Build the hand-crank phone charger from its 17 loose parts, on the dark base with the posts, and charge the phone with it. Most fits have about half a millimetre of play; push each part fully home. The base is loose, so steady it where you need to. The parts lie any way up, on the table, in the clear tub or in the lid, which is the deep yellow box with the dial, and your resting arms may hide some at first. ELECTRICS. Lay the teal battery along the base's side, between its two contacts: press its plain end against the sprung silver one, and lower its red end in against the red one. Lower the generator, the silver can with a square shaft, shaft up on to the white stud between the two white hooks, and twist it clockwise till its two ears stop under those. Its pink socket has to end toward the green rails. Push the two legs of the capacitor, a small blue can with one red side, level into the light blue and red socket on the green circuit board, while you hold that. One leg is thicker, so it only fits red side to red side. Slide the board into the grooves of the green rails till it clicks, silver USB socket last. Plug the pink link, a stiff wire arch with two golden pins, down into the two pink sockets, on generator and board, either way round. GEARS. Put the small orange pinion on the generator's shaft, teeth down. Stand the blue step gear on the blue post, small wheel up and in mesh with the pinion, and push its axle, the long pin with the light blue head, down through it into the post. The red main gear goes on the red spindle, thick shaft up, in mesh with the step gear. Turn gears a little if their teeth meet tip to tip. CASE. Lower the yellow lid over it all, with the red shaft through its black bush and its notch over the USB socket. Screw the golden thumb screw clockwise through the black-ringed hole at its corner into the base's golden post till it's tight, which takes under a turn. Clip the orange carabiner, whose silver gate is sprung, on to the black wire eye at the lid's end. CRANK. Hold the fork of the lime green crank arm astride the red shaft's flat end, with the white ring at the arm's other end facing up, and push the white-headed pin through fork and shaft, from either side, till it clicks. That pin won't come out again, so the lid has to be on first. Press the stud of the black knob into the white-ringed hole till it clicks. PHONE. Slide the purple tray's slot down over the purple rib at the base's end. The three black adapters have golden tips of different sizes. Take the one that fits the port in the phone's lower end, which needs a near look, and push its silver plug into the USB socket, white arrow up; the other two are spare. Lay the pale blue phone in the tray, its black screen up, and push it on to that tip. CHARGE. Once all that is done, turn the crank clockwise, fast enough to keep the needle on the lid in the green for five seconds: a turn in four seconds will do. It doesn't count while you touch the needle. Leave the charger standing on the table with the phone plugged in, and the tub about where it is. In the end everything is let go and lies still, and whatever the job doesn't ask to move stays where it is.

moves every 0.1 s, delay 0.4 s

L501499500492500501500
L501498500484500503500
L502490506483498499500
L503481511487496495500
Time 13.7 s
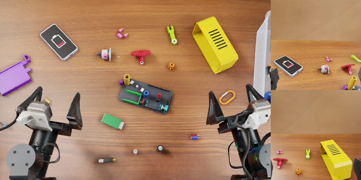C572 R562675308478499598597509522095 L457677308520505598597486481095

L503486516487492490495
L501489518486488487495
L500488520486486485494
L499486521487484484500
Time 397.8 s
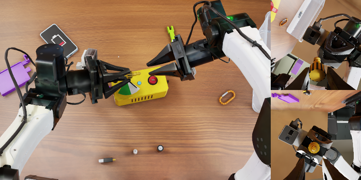C572 R512672320408534481521502402020 L501675316596519522505415553018

R508501500507498501500 L498500505497497506490
R516501500514496501500 L497499509495495512490
R521501502522494502500 L496496515499494517490
R522501504528492502500 L496492519504494519490
R522503503530491502500 L495499518503494521490
R523505502531490501500 L494504518501493521490
R523506502532490501500 L493506519500493522490
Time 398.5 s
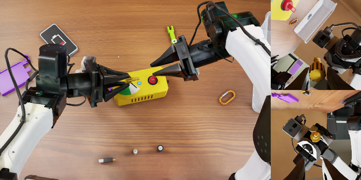C572 R515672319408534481522505403020 L500678315593530521509425565018

R524506502532489501500 L493508519497492522490
R524505501532489500500 L493510520496492522490
R524506501532489500500 L492510519495492522490
R524506501532489500500 L491510519494492522490
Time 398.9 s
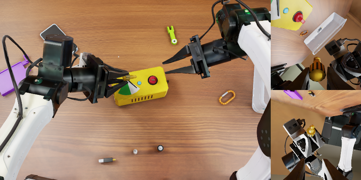C572 R522671320408535484527529408020 L499679317584550523521432571018

R524506501531489500500 L491510518494492522490
R521506501531488500500 L491510518494491522490
R519506500531488499500 L491511517493491523490
R513504499531487498500 L491511518493490523490
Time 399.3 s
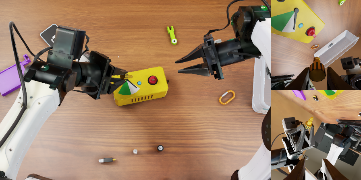C572 R530671321408536487532553421020 L497683318569569522531445578018

R509503498530487497500 L490511518493490522490
R506502498530487497500 L490511517493490522490
R506502498529487497500 L490511516493490522490
R507501498530488497500 L490511516493490522490
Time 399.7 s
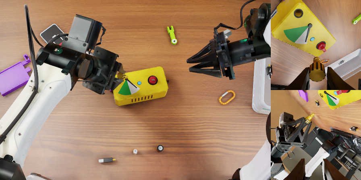C572 R537672322408537489536573442020 L495687320550585517537462585018

R507500499530488497500 L490511516494490523490
R506501496529488497500 L491512515494490522490
R506502493528488497500 L492513514494491522490
R506501493528488497500 L491521511496493516490
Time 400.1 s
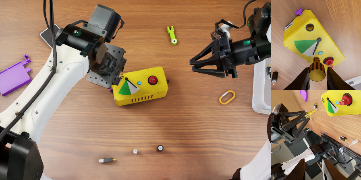C572 R539673322409540489541585466020 L493690322528595509537481591018

R506500492528488497500 L490529510499495510490
R505500492528488497500 L491523506500496506490
R505501492528488497500 L492517502499498504490
R505501492527488497500 L494511503499498503490
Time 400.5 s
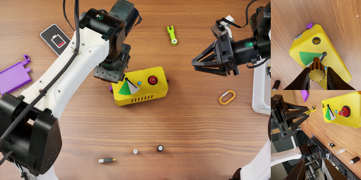C572 R540674323410543491543590493020 L491694324507600501533497594018

R505501492527488497500 L495509503499499503490
R504501492527488497500 L495508504499499503490
R503501492528488498500 L495508504499499503490
R503501492528488498500 L497507503
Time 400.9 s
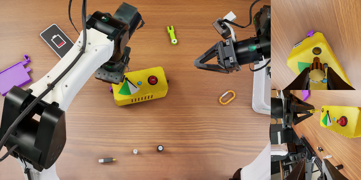C572 R542674323411545493543588521020 L490698324502600501531499595018

R503502492527489498500 L499504502
R501504492527489498500 L499501502
R499506492527489498500 L500500502
R490513491526488499500
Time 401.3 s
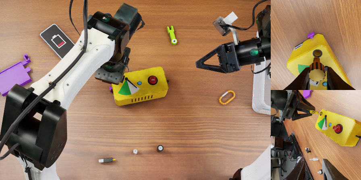C572 R543674323412546496539579547020 L490700324501600500531500595018

R482518490526488500500
R478521489524488501500
R474520487523488502500
R475520488522489502500
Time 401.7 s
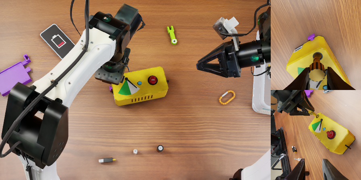C572 R544677324412548500534563570020 L489701324500600500531500595018

R475519487521489503500
R482511487513492502500
R484509487512493502500
R485509490513494502500
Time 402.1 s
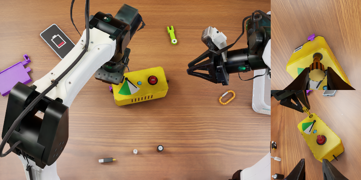C572 R538686325412548504525539589020 L489701324499600499531501595018

R484511488512493502500
R488507487508495501500
R489505489508495501500
R490505491508496501500
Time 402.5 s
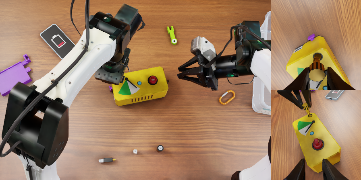C572 R533692325411545505517522596020 L489701324499600499531501595018

R490504492508496501500
R491505491506496501500
R491505491506496501500
R490507492506496501500
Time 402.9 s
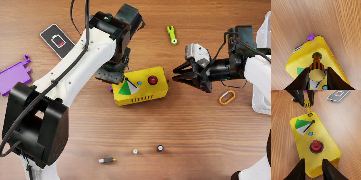C572 R530695325411544506513512599020 L489701325500600500530500595018

R491507491504496501500
R493506489501497501500
R495506489
R496506489
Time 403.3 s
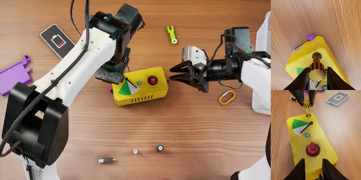C572 R528696326410543508510502599020 L489701325500600500530500595018

R496505489
R496505489
R497504492
R498501496
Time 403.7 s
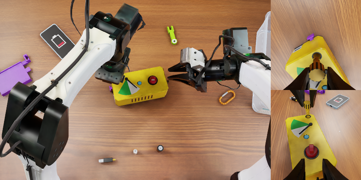C572 R527697326410542508508498600020 L489701325500600500530500595018

R499499498
hold
hold
R500498500
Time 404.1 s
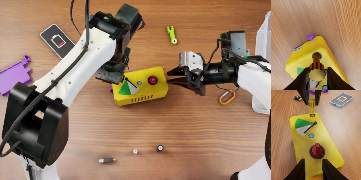C572 R527698324410542506507500600020 L489701325500600500530500595018

R500498500
R500498500
R500498500
R500498501
R500498501
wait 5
L501500500
L502501500500500499490
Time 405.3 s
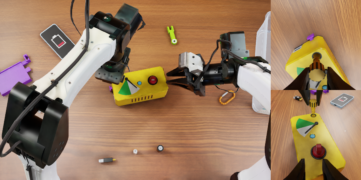C572 R526698323410542506507500600020 L490700325500600500530500595018

L503501500501500498490
L503500499
L501503496
L499506495
L499507494
L498508492
L497508492497500501490
L497509492497500501490
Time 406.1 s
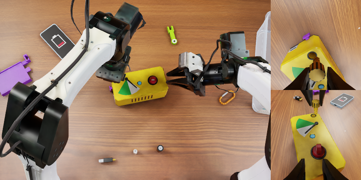C572 R526698323410542506507500600020 L490700327501600503530497595018

L497510491497500501490
L497511491497500501490
L497511491497500501490
L497509491497500501490
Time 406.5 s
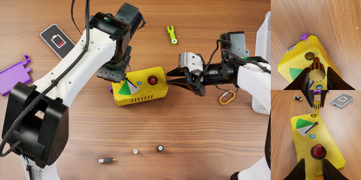C572 R526698323410542506507500600020 L491701327502600503530496595018

L497509491497500501490
L497509491497500501490
L497509491497500501490
L497509491497500501490
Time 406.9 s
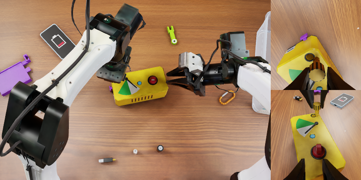C572 R526698323410542506507500600020 L491702327502600504530496595018

L497509491497500501490
L497509491497500501490
L497509491497500501490
L497509492496500502490
L497509492496501502490
L497506491496501502490
L497503491496501501490
L497500491496501501490
L498497492497501501490
L498498493497501501490
L498499493
L499499494
L499499495
L499499495
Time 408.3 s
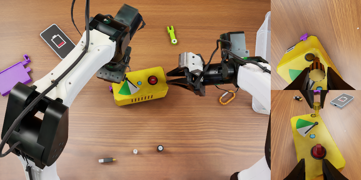C572 R526698323410542506507500600020 L491702327502600504530496595018

L499499495
L500499497
hold
hold
hold
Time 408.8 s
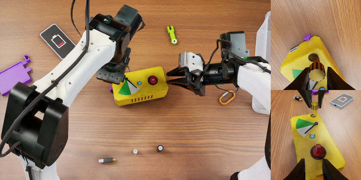C572 R526698324410542506507500600020 L490702326501600502530498595018

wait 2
L500500500
hold
L500501499
hold
L499503499
L499505499
L499506497
L499508497
L499509498
L499510499
L499509498
L499508497
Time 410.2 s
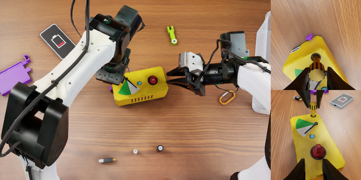C572 R526698324410542506507500600020 L490702325501600501530499595018

L499506498
L499506498
L499506498
L499505498
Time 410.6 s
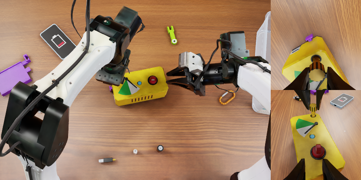C572 R526698324410542506507500600020 L490703325501600501530499595018

L499503499
L499502498
L499502498
L499501499
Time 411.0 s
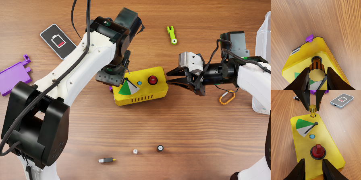C572 R526698324410542506507500600020 L490704325501600501530499595018

hold
hold
hold
L500504499
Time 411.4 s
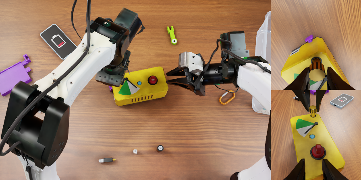C572 R526698324410542506507500600020 L490704325501600501530499595018

L500507500
L499509499498500501490
L500507499
L500507500499500500490
L500505500
L500505498
L500506497
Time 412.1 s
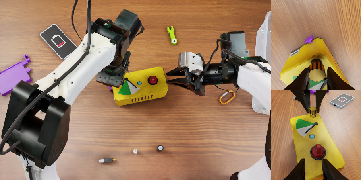C572 R526698324409542506507500600020 L490706325501600501530499595018

L499507497498500500490
L499507497
L500507497
L500507497
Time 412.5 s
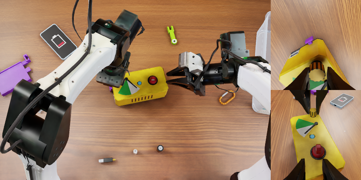C572 R526698324409542506507500600020 L490706325501600501530499595018

L500507497
L500507497
L500507497
L500507497
L500507497
L500507497498514501490
L500507497498527501490
L500507497498538501490
L499507498498543501490
L499507498498546501490
L499507497498547501490
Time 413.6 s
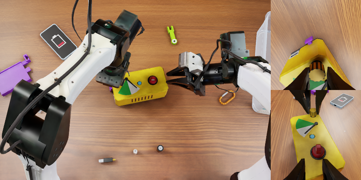C572 R526698324409542506507500600020 L490706325501600501536499593018

L500507497498548501490
L500507497498548501490
L500506498498548501490
L500506498498548501490
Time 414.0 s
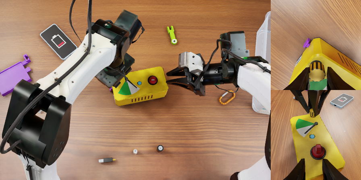C572 R526698324409542506507500600020 L490706325501600501570499572018

L500506498498548501490
L500506498498549501490
L500506498499549501490
L500506498499549501490
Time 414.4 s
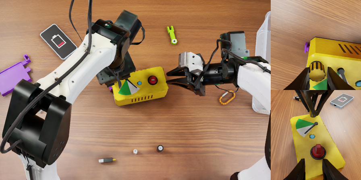C572 R526698324409542506507500600020 L489707325500600500594500533018

L499505498498548501490
L499505498498548501490
L500505498498548501490
L500505499499548501490
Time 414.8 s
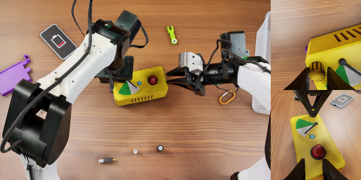C572 R526698324409542506507500600020 L489707325500600500599500487018

L500505499499549501490
L500504498499549501490
L500504498499549501490
L500504498499548501490
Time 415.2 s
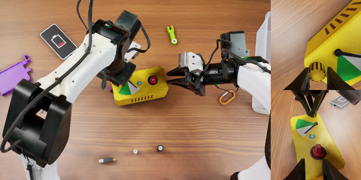C572 R526698324409542506507500600020 L489707325499600500583500444018

L500504498498548501490
L500504498498548501490
L500503499499549501490
L501503499499549500490
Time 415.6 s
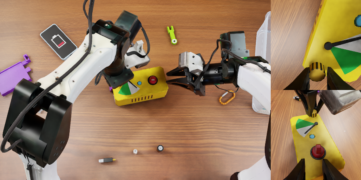C572 R526698324409542506507500600020 L489707325499600500548501412018

L501503499499549500490
L500503498499548501490
L500503498499548501490
L500503498499548501490
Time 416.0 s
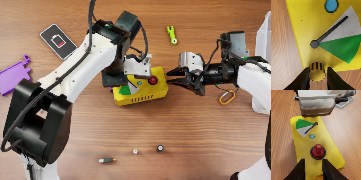C572 R526698324409542506507500600020 L489707326498600500504500400018

L500503498499549501490
L500502498499549501490
L500502498499535500490
L500502498499522500490
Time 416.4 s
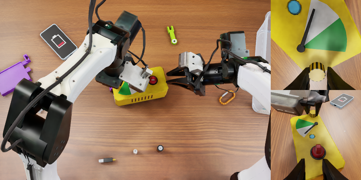C572 R526698324409542506507500600020 L489708326498600501458500409018

L500502498499511500490
L500502498499506500490
L500502498499503500490
L500502497
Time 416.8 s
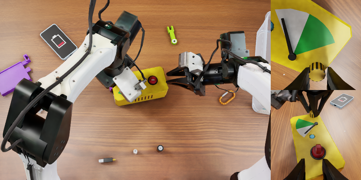C572 R526698324409542506507500600020 L489708326499600501425500433018

L500502498
L500502498
L500502498
L500502498
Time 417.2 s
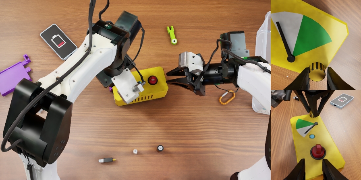C572 R526698324409542506507500600020 L489708326499600502421500439018

L500501500500499499514
L500499503500499499510
L500499502500499499508
L503496505
L504496505
